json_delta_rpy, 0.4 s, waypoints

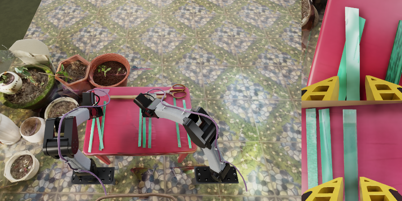R 346 20 36, 41 5 -91, -1 -100 -5, 14. L 351 344 15, 42 11 -90, 27 -96 0, 25. Camera -92 9 995, 47 1 -88, -1 -100 -1

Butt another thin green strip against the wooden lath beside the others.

{"right": {"position": {"x": 4.3, "y": 7.9, "z": -6.3}, "rotation": {"roll": 0.5, "pitch": 0.0, "yaw": 0.0}, "grip": 0.00}, "left": {"position": {"x": 2.6, "y": 0.2, "z": -1.8}, "rotation": {"roll": 0.0, "pitch": 0.3, "yaw": 0.0}}}
